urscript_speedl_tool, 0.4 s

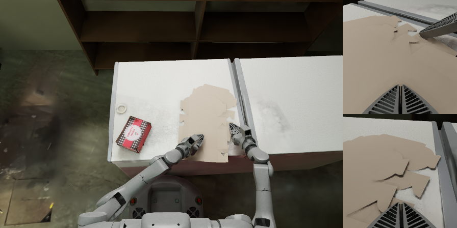R 392 1287 488, -20 59 78, 97 1 25, 1. L 207 1284 410, 60 58 56, 68 0 -73, 1. Camera 1304, 2 92 40, 100 -2 0

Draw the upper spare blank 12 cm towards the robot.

speedl(in_tool([-0.001, 0.000, -0.001, 0.00, 0.00, 0.00]), a=5) # right
rq_move(250) # right
speedl(in_tool([-0.019, 0.038, -0.029, 0.00, 0.00, 0.01]), a=5) # left
rq_move(252) # left
